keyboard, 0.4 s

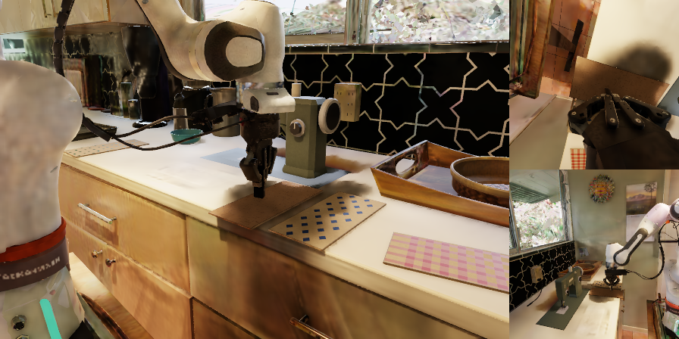R 9 257 686, -1 100 1, 42 -1 91, 0. Camera 293, 0 29 96, 100 0 0

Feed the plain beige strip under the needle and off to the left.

> f20 s1 x1
